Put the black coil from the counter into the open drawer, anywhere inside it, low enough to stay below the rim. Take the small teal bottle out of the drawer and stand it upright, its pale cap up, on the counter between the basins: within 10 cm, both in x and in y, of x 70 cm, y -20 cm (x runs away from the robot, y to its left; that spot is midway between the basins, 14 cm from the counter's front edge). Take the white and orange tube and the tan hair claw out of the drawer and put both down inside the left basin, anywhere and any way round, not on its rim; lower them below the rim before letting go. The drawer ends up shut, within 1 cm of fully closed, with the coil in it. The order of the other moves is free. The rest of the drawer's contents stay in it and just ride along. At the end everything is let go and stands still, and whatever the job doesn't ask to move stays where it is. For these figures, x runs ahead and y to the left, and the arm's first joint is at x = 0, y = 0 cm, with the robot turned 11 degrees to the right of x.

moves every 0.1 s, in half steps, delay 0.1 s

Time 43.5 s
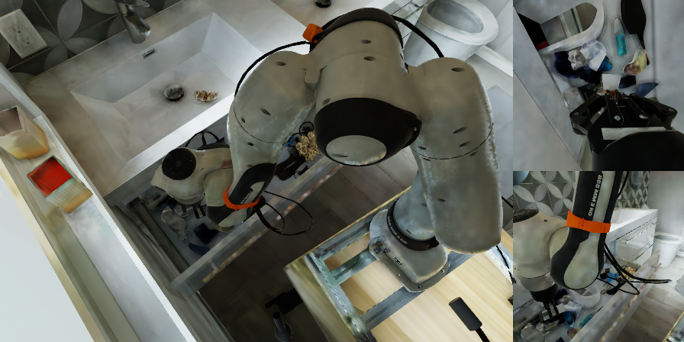C564 R453733339493599515541517410012e533583323

R504492501
hold
R499504501
R497506500
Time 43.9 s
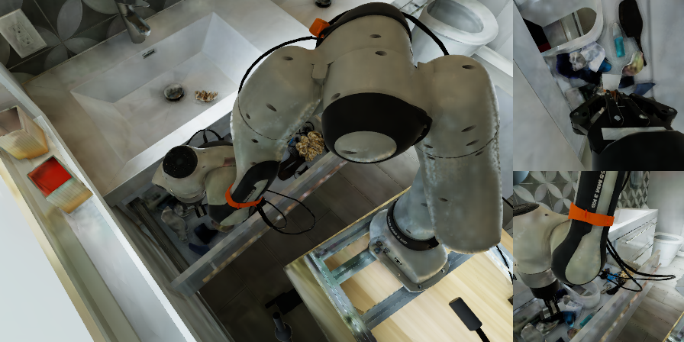C564 R454730339493599515541517410012e535581323

R496506499
R496506499
R496506499
R496506501
R496506501
R496506501
R494504500
R494504500
R493502501
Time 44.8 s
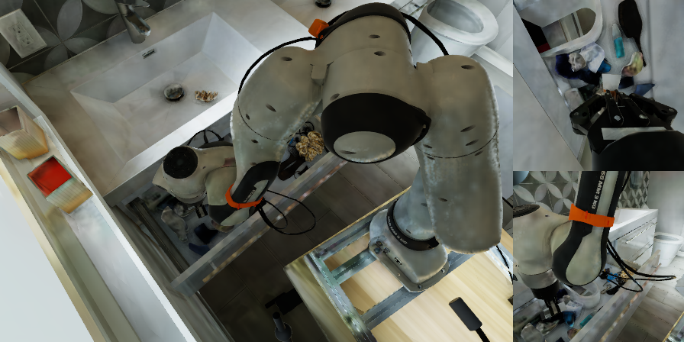C564 R455731339494599515541517410012e535581323

R493500501
R493500501
R494500500
hold
hold
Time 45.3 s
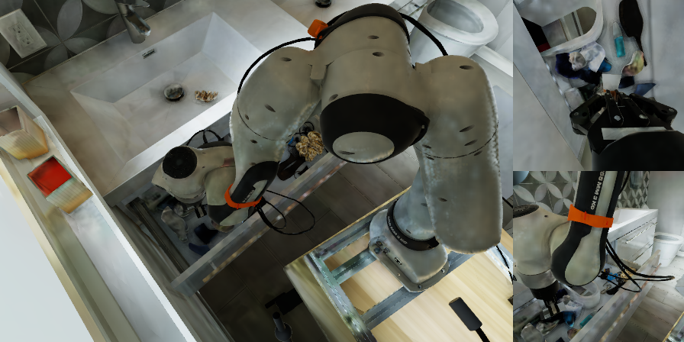C564 R454731339494599515541517410011e535582323

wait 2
R494456514
R490412527500504500490
R489370540499504499490
R493342547497506497490
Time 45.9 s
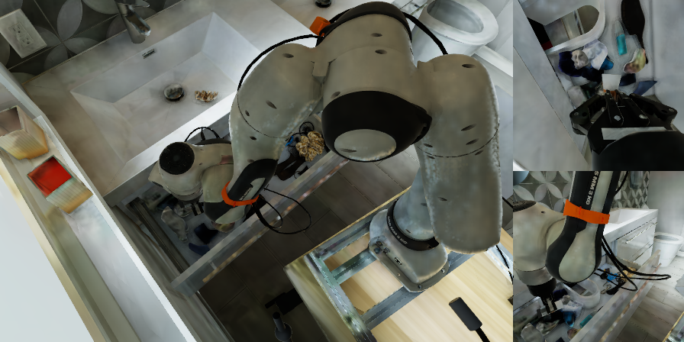C564 R451727341493599515540517410011e536580324

R499330550497504497490
R502332549496504496490
R499350561496504496490
R492364574496506496490
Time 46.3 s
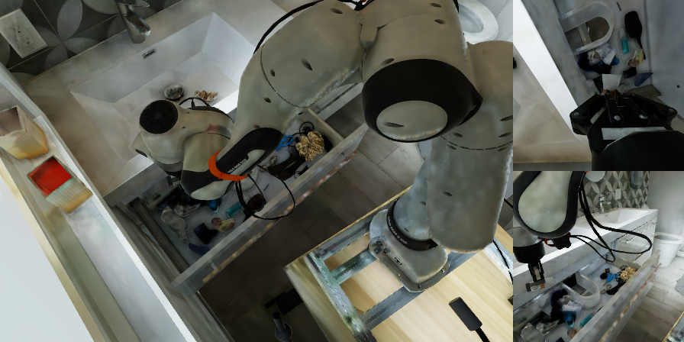C564 R448704349493599513537515408011e546572325

R486402582497506494490
R480434585497504494490
R476458584497504494490
R480480559496502496490
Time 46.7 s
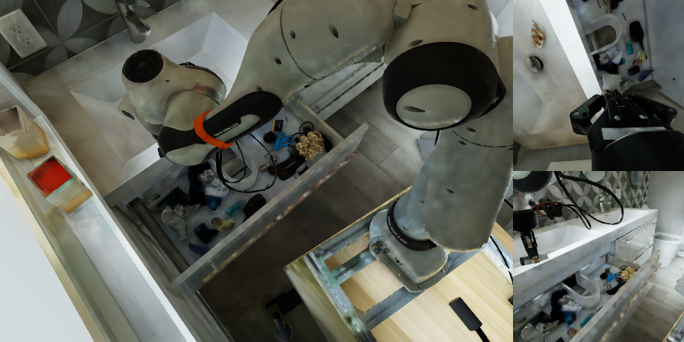C564 R445688361494599512534514407011e551569327

R476496564496504496490
R472504571496504496490
R465506584497504494490
R472506568
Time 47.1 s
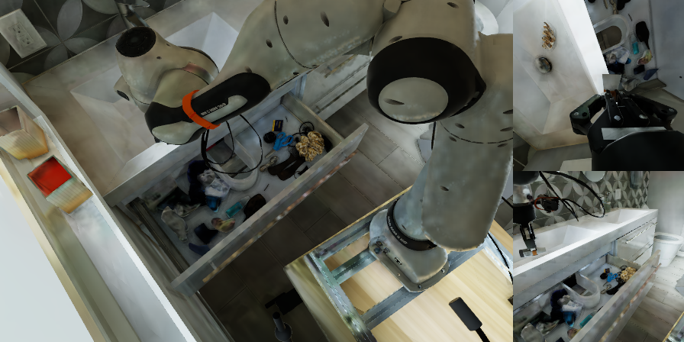C564 R441686370495599511533512406011e548572330

R469506574
R468508578499502496490
R464506588497504497490
R471506572
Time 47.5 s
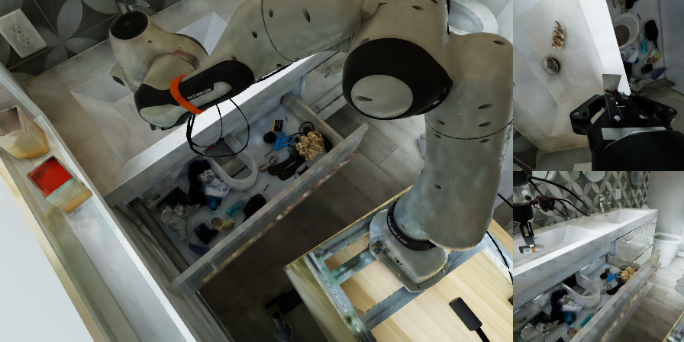C564 R437687381495599510532511406011e544577335

R469516574499504496490
R468526575497504494490
R463532582497504494490
R469526565
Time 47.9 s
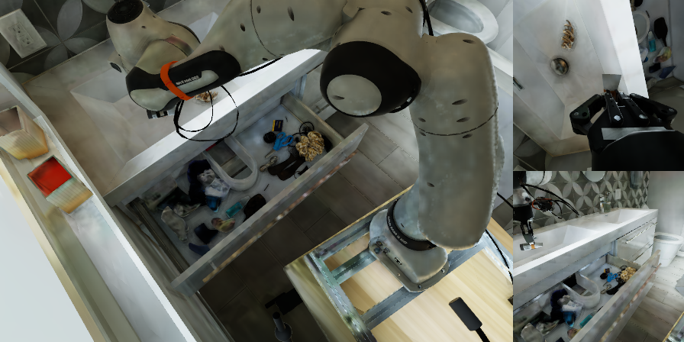C564 R433689391496600509530510405011e539583340

R470542561
R470556555497502497490
R470570555
R476556544
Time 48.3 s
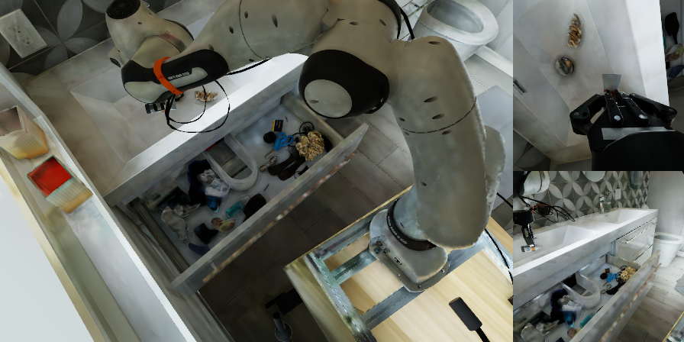C564 R429696399497600508529508405011e534591345

R479564538500502497490
R479570533
R479580530500504497490
R482564527
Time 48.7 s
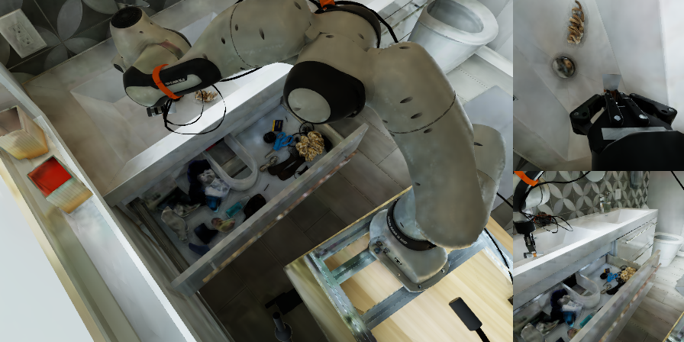C564 R427706403497600506528507404011e530600348

R482570530
R480574531
R479576530
R482566527
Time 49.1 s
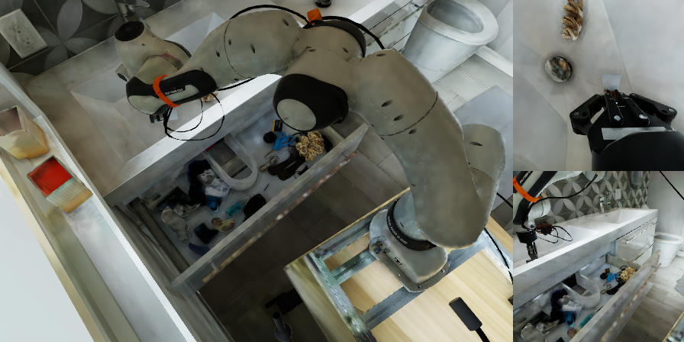C564 R425717405499600505528505404011e527609350

R483554526
R486534523
R489516520
R490504518504500501540
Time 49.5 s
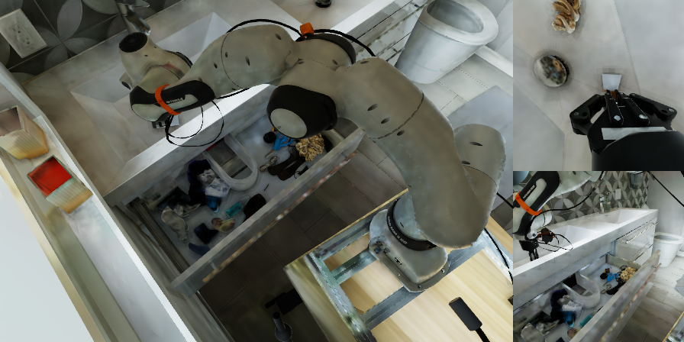C564 R424726406499600505527505404011e525616352

R493498516504500501540
R494498514504500501540
R496500513503500500539
R499502513503500500531
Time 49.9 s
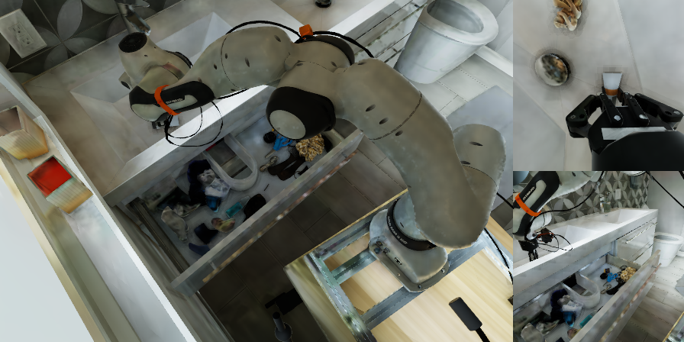C564 R423726407498600505527506404033e524618352

R499502510503500500522
R500504506501500499514
R500502503501500499505
hold
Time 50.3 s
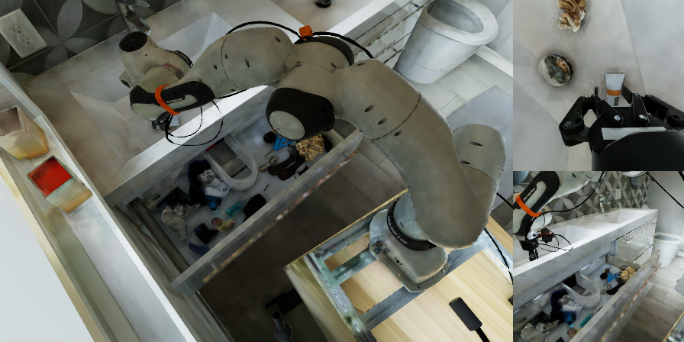C564 R423726408498600506527506404060e524618352

hold
hold
hold
hold
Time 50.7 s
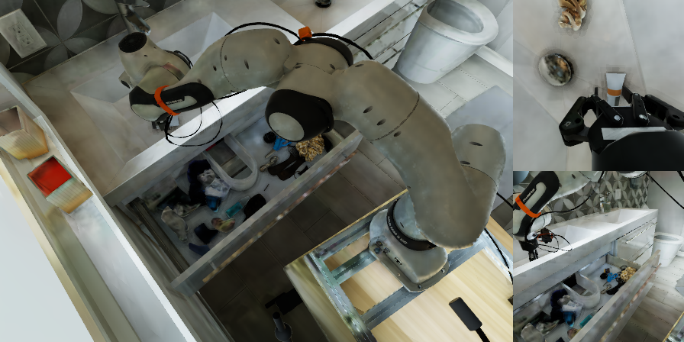C564 R423726408498600507527507404060e524619352

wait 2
R508460491
R516422484
R530388476500496500500
R545366466499490499500
R568362457497484497500
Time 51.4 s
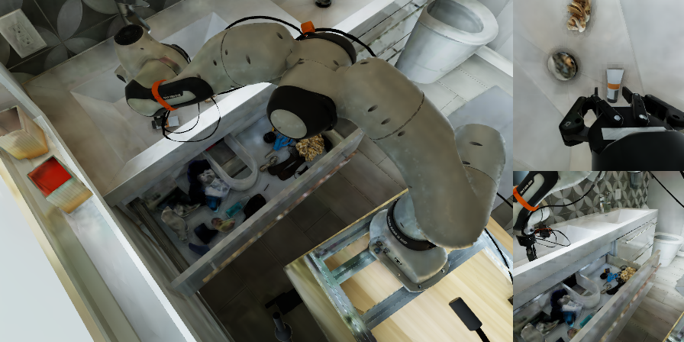C564 R422718409497600508528508404060e525614351

R583366450496478496500
R593372446496476496500
R597378442496474496500
R580414450496480499500
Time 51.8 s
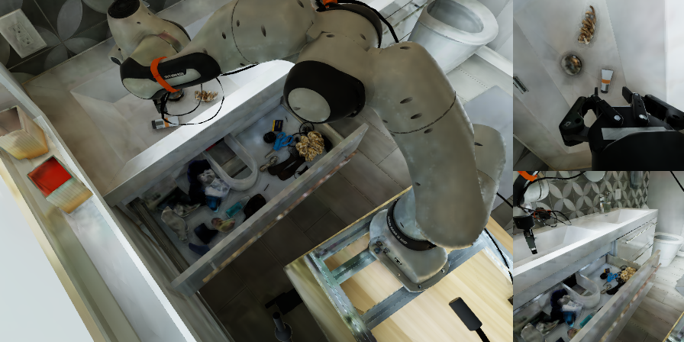C564 R428698406497600508536509407060e531598348

R562450457496488499500
R547482464496492499500
R534502472496496499500
R524506476
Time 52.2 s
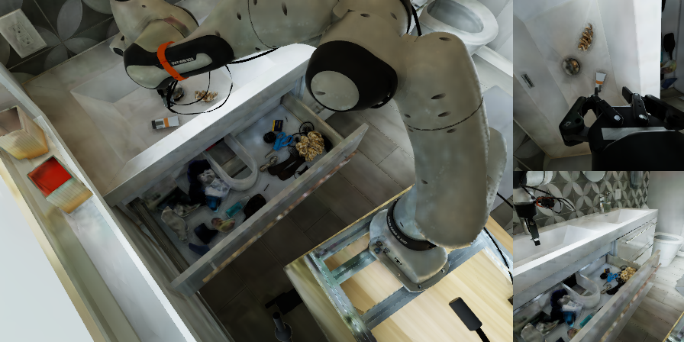C564 R434689403497600508541508409060e537587345

R520502480
R516498484
R514498489
R511502491
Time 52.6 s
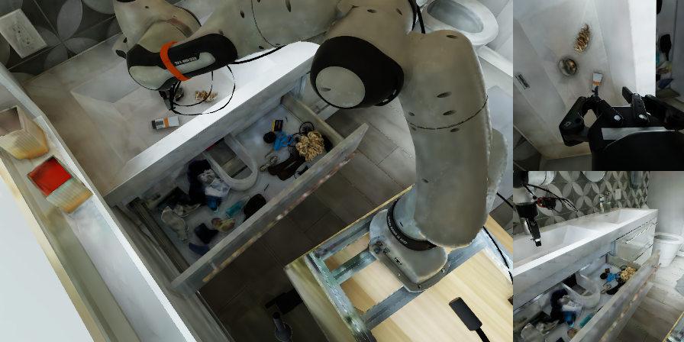C564 R435689401497600506542507410060e539586345

R507506496
R503508500
R499506501
R496504504
